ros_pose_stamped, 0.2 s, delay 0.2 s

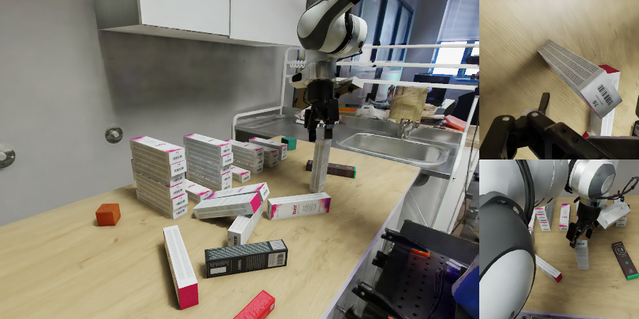R 433 -123 158, -25 27 -93, -75 55 36, 88. Camera 135 569 365, 62 -70 -35, -75 -66 2
pose: {position: {x: 0.4325, y: -0.1229, z: 0.1581}, orientation: {x: 0.438, y: -0.879, z: -0.180, w: 0.053}}
gripper: {position: 0.0878}

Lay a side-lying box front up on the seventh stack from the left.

pose: {position: {x: 0.4402, y: -0.1225, z: 0.1464}, orientation: {x: 0.194, y: -0.927, z: -0.079, w: 0.311}}
gripper: {position: 0.0884}
